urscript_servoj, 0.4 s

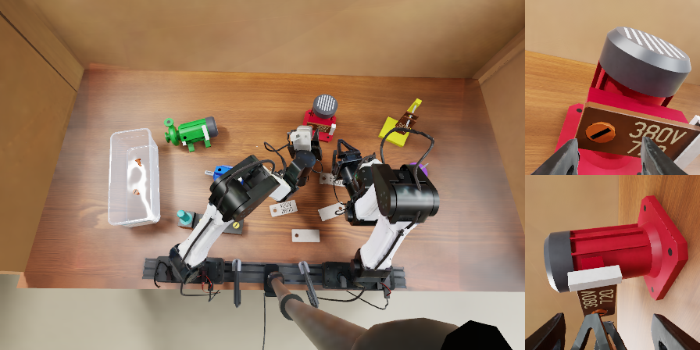R joints 2 114 17 86 -13 91, 388 -200 95, 95 24 -19, -20 2 -98, 53. L joints -49 134 65 61 -33 -24, 441 -112 97, 96 -26 -13, -20 -92 34, 37. Camera -37 23 930, 36 2 -93, 4 -100 -1
servoj([0.0368, 1.9841, 0.2885, 1.5046, -0.2198, 1.5803]) # right
rq_move(111) # right
servoj([-0.8628, 2.3448, 1.1399, 1.0560, -0.5788, -0.4246]) # left
rq_move(156) # left

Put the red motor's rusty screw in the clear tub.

rq_move(110) # right
servoj([-0.8444, 2.3682, 1.1803, 1.0373, -0.5634, -0.4220]) # left
rq_move(153) # left
